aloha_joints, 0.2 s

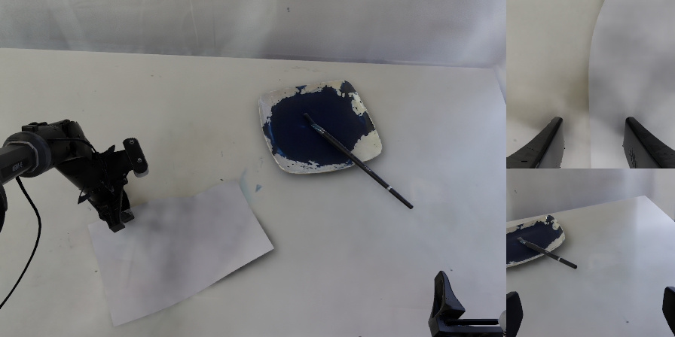R joints -11 -1 3 2 19 6, 179 -303 148, 96 -4 -28, -8 -99 -13, 100. L joints -2 110 -64 -18 45 76, 348 264 19, 5 -16 -99, -89 -46 3, 40. Camera -5 0 711, 55 3 -84, 5 -100 0
[-0.037, 1.925, -1.114, -0.315, 0.790, 1.322, 0.40, -0.187, -0.025, 0.050, 0.037, 0.329, 0.097, 1.00]

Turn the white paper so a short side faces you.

[-0.037, 1.931, -1.092, -0.318, 0.754, 1.331, 0.35, -0.187, -0.025, 0.050, 0.037, 0.329, 0.097, 1.00]
